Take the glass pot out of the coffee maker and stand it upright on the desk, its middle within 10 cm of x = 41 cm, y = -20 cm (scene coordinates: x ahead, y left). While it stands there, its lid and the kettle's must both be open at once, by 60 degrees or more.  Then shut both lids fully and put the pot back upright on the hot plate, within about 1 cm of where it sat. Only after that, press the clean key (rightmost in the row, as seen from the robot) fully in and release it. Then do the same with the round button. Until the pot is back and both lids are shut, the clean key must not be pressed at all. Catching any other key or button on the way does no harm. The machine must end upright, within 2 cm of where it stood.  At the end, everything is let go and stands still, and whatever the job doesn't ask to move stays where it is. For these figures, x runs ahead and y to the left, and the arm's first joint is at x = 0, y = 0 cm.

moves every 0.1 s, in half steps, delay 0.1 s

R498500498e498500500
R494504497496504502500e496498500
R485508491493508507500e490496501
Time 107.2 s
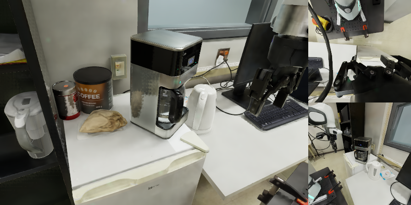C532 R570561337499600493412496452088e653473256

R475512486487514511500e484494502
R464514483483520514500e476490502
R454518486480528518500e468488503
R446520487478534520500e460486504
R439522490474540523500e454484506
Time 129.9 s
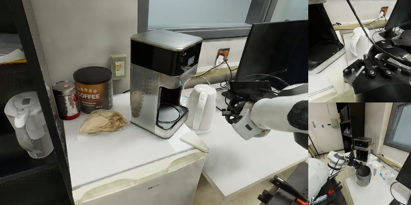C532 R583606405493555583600498509014e692515329

R517488530508510495490
R513484529508508495490e459444514
R510484525506508495490e465452511
R508484521506506495490
R502482522506504495490
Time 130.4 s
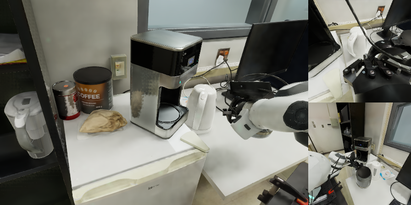C532 R586607407497555583600498505014e688509331

R500480520506502497490
R500480520506502497490
R500482518
R501490512
R501496506
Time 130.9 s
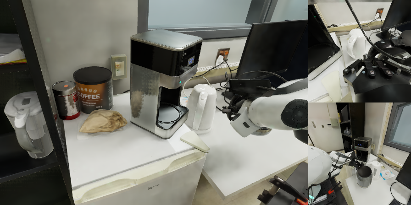C532 R586605409498553585600497504014e686506331

hold
hold
hold
hold
R521522510500510500490
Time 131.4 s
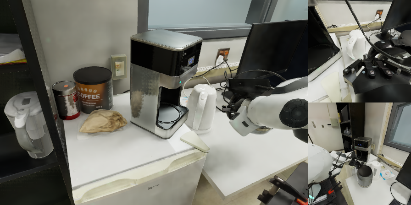C532 R586604409499552585600496504014e685505332

R538544522498518500490
R536546521498516500490e477500528
R528566521498514500490e466502544
R522578518500512500490
R515568515500508500490
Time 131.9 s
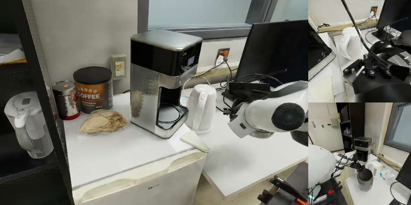C532 R592612412508554584600496493014e682506337

R507576509e451504553
R502582504e447510555
R504580502
R504584500
R502582498e441516554
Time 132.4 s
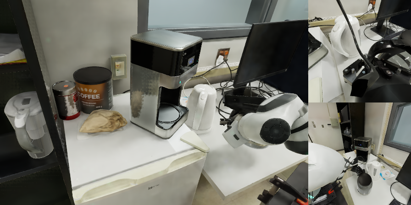C532 R593625413510554584600496491014e675508345

R502582496e437516552
R500568496
R500554498
R502546500504498500490e447498529
R508544497e446492525
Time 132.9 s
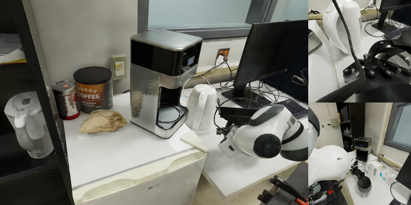C532 R592636412510554584600497491014e666511353

R508538495502498502490
R508528497
R510524497e449476511
R514526497e447476511
R514528495
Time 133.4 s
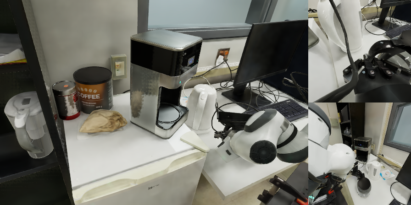C532 R592642413510553584599499490014e658511357

R510526495500496500490
R512522495e450474505
R515518492e462476502
R517516492
R517516490494498499490
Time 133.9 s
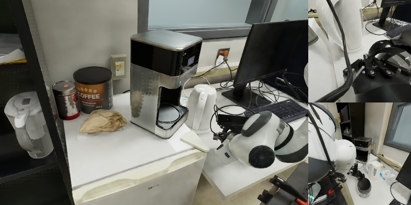C532 R591643413508551586600499491014e651509359

R519518488494498499490
R521520488492498499490
R519518488494498499490
R513514489
R505510491
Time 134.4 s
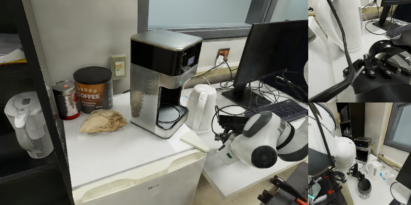C532 R593644413508552585600498491014e649507359

R497506492
R495504494
R495504494
R495502494
R495502494
R496502496
R498502496
R498502496
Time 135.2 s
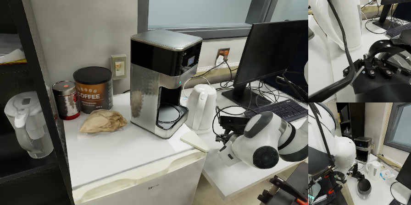C532 R593645412508553585600498492014e649507358

hold
hold
hold
hold
R500500500498502500523
R500500498498502500523
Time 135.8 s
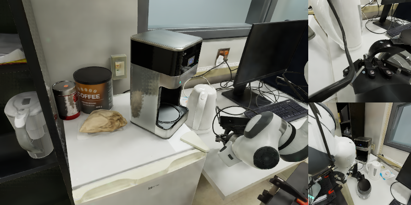C532 R593645412507553585600499492015e649507359

R500500498498502500522e472484499
R500498500500502500514e464480500
R500484478500500500505
R500466456
R500440436e454418460
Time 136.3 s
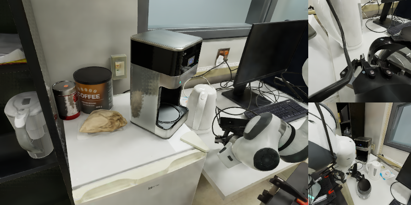C532 R592646410507553584600500492037e646505358

R503420425502500500500e454398442
R510402437504508498500
R517390452506516495500
R529402467505530491512
R536418476505540489512
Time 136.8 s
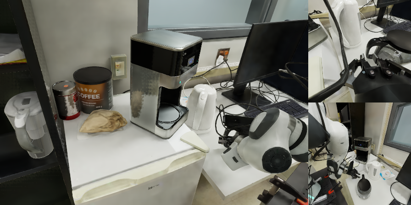C532 R591635398511555583599500487039e640493352

R542436482505548489516
R545450484505552489507
R543460484505554487514
R537464486503554488508
R531466491503554488513
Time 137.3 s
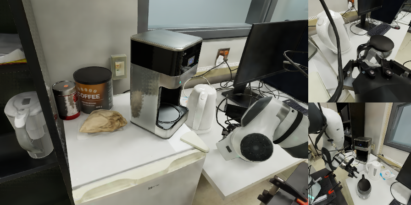C532 R598625394538553576591495458061e634486346

R529470491501556490508
R529474489501558490513
R529478485499558490508
R528480483497558490513
R528480481497558490508
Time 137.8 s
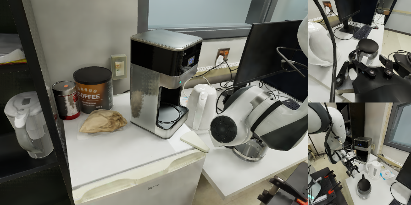C532 R604618391564549559571492430081e630486347

R519488486497544492505
R509496493495528494500
R503502494495514494500
R503504494495508494500
R503504494497506494500
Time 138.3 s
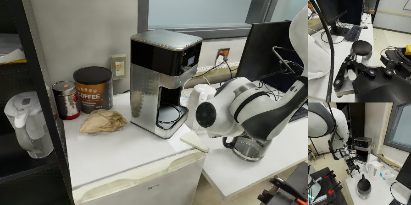C532 R607616390575548545556490418088e630489350

R504502496497506494500
R500502498498506496500
hold
hold
hold
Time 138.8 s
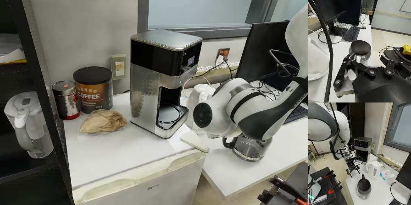C532 R607616389578547542553488416088e630491352

hold
R500496500
R502496500
R500496500
R502496500
R502496500
R502496500
R502496500
R502496500
R502496500
R502496500
R502496500
R502496500
R502496500
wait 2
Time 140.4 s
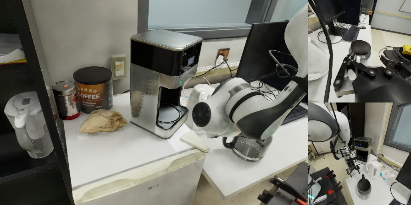C532 R607616389578547542553488416088e630491352

hold
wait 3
R510506523
R519508546500498502500
R528514566
R533520575
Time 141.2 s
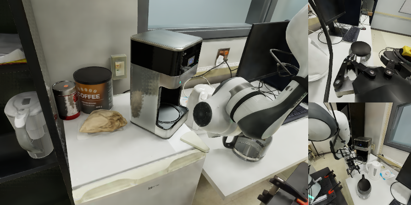C532 R609615391578546543553488416088e630491351

R526524564
R517528549
R505530536
R499532526
R496534520
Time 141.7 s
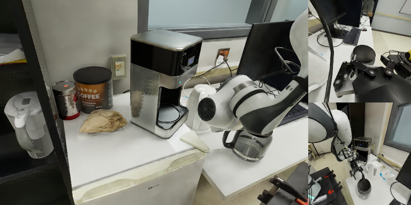C532 R614616399578545543553488416088e633491352

R494538517
R492540517
R489540515
R489542515
R489544513
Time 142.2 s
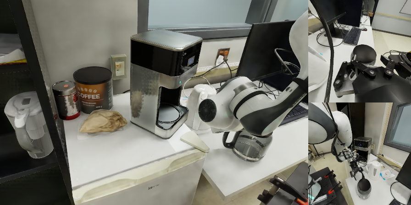C532 R614618399578545543553487416088e633492352

R491546513
R491542511
R493542509
R495542507
R495542507
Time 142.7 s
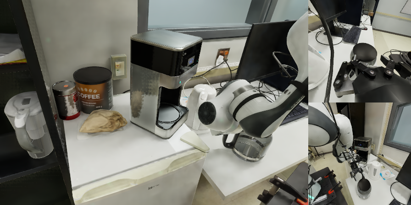C532 R615620399578546543554486417088e633494354

R495538509
R493534509503500506500
R493532509
R493532509
R493532509
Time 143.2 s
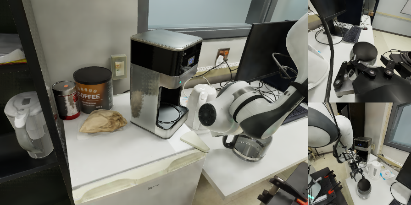C532 R615621399578546543554486417088e633495354

R493532509
R493532507
R494528503
R498520500
R502516496
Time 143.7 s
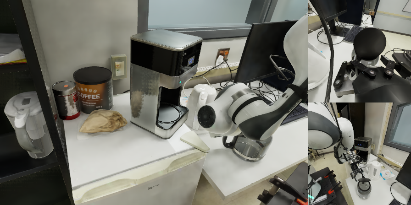C532 R613623400577546544555489417088e633496356

R504514496
R503514494
R503514494
R506514495496494500500
R506512499494484499500
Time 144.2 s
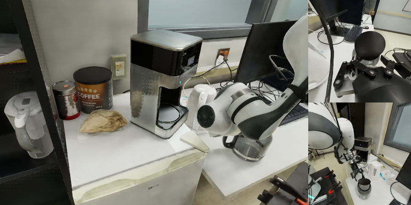C532 R613624401577546545555489417088e633497356

R510508501494478499500
R514506499494472499500
R516506496492470499500
R522504494490472499500
R521504490490476499500
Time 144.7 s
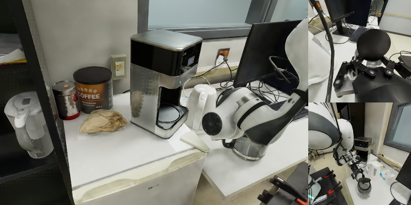C532 R612625404570545555565491424088e634496355

R521504488490480499500
R519504486490486497500
R517504486490490497500
R507490487488494497500
R497478492488496499500
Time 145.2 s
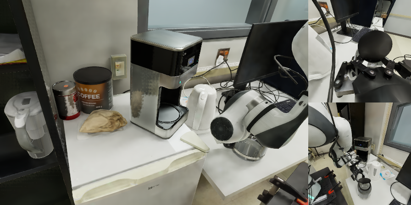C532 R613624404566544561571491430088e635494354

R491472491490496499500
R487466491492498497500
R485464491494498497500
R483462494494498497500
R484462498496498496500
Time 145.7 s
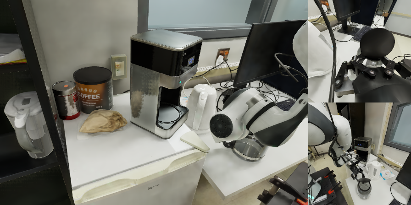C532 R610624404565547560572490431088e635493353

R490462499497498494500
R496464500497498494500
R502466500497498494500
R502466500497498494500
R502466500497500494500
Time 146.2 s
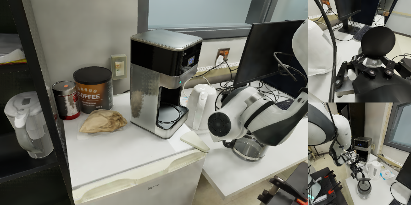C532 R608624403564548560572490431088e634493353

R502466500497500494500
R504468502
R506474503
R508486501
R508496497
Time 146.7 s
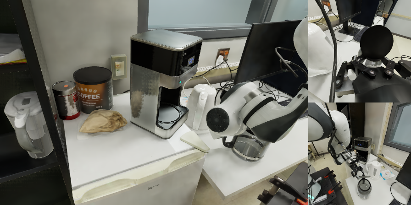C532 R608619404565547559572487431088e633490351

R505504493
R503508492
R499508494
R498506496
R496504500
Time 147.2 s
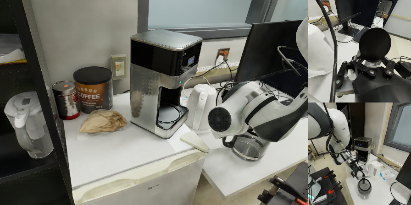C532 R609619403565547559572486432088e634489350

R496504500
R498504500
R498504500
R498504500
R498504500
R498504500
R498504500
R498504502
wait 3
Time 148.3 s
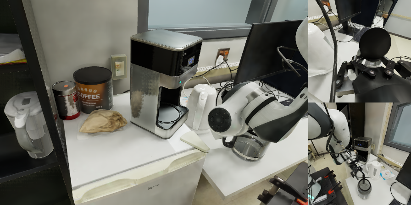C532 R609619403565547559572487432088e634489350

hold
hold
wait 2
R486494503
R472490503
R458490504
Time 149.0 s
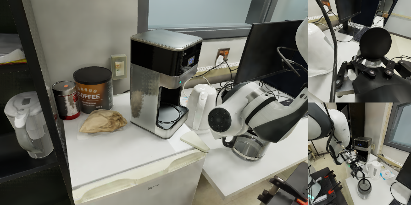C532 R608619403565548560572488432088e634490350

R450490503
R462492498
R475492490497502494500
R478484478497504494500
R477476468497504492500
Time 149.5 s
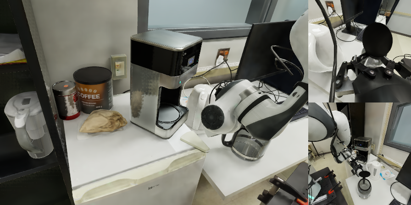C532 R601619405563549561573490433088e632490351

R461460454496506504500
R448448441496506517500
R454434438497508530500
R470424441496510541500
R494422456496510545500
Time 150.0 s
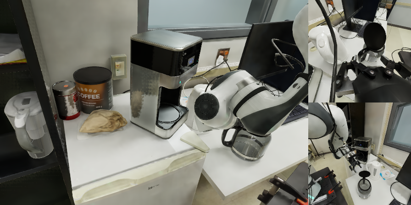C532 R588611397556560557571499430088e635486345

R509424469497510547500
R518438502496510541492e580442392
R521454528496508537492e579474426
R516472539491506531495
R507478550489502529492
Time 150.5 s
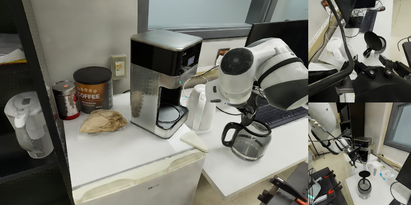C532 R589598400542573554564519425080e649476330

R496478561489500531492
R489474571491500531495
R487482554490498525500
R483484556489500527493
R478488558487502531493
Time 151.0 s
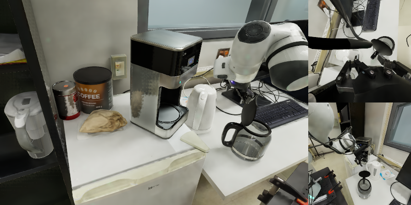C532 R590592414530581551555529422071e660479327

R477494552487502529495
R471498553481508532500
R465502554477514534500
R453504555473520537500
R443506556472522539500
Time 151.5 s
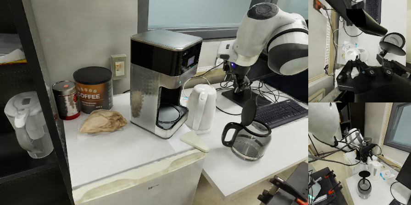C532 R590587427518587545540536416065e667486331

R437512550470524539500
R434514547469524537500
R434516543467526537500
R433518539467528535500
R433518537467532533500
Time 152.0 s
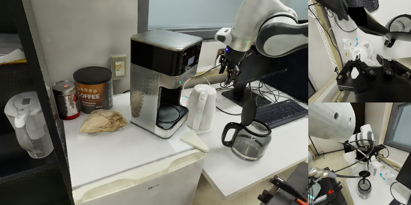C532 R583585438503595531514530406065e668495340

R431516535467534533500
R429516535465534534500
R429512535465534534500
R433518533467534531500
R436522526469532529500
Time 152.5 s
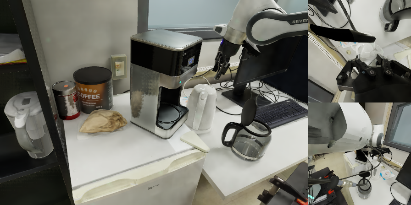C532 R576586447486598516486514402065e667505349

R445522513474522523500
R454526502480516518500
R461526494483512514500
R465524489485510510500
R465522489487508509500
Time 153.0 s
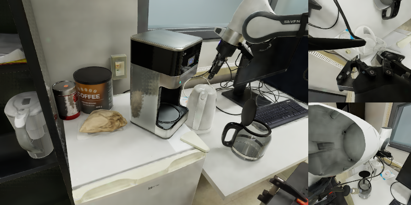C532 R573591451474596508469499405065e666513354

R465520489489506509500
R465518491489506509500
R465518493491506509500
R465512493493502507500
R465506493496500504500
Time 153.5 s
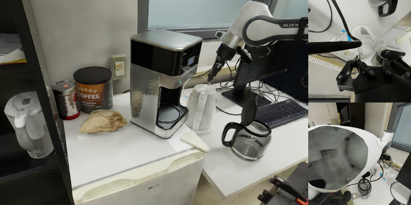C532 R573594451470595504463492407065e667517355

R465500493
R465498493
R465498493
R465498493
R471498495
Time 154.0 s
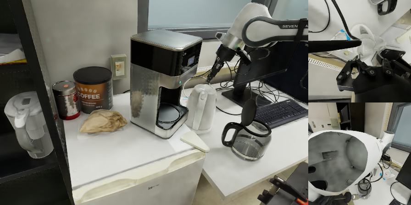C532 R571595451468595503463490408065e667518355

R484500498
hold
R508498501
R512496501
R510496499
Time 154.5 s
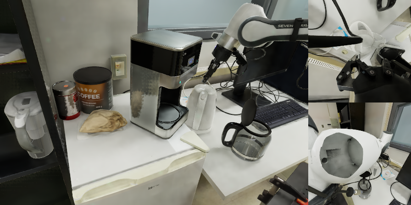C532 R568595450467595502463489408065e665517357

R506498497
R504500498
R502502496
R499504494
R499502494
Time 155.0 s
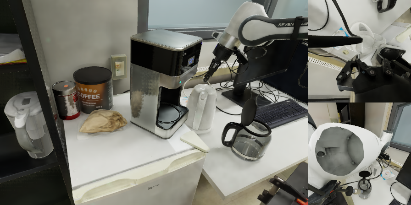C532 R568595451469595503463490408065e665516356

R499502494
R497502494
R498500496
R500500496
hold
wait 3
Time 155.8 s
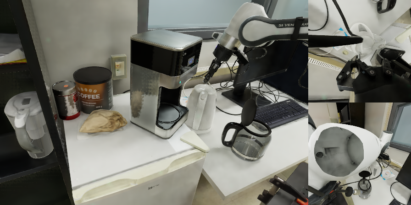C532 R569595450469595502463490407065e665516356

R496498500
R496498500
R502516500500500502492
R506532499500498502492
R508540499500498502495
R506546501
R502544504
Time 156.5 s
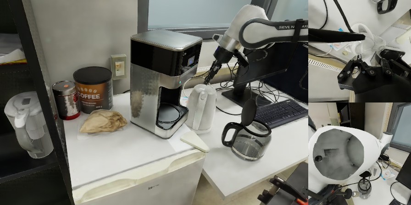C532 R570598449468595502464490407057e666517356

R501536506
R501532506
R499530508
R499530508
R499530508
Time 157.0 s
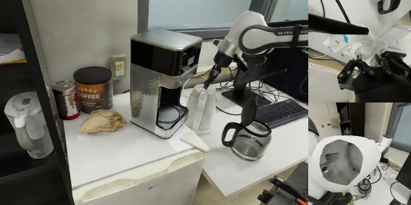C532 R570602449467594501465488407057e666519356

R499528508
R499526510
R499520510
R499518508
R499516508502500498493
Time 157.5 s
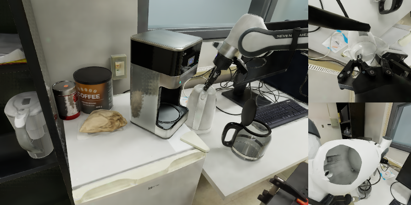C532 R570604449467594501465488407057e667520356

R501516508502500498493
R501516506502500498492
R498516502
R496514500500500498495
R496514498
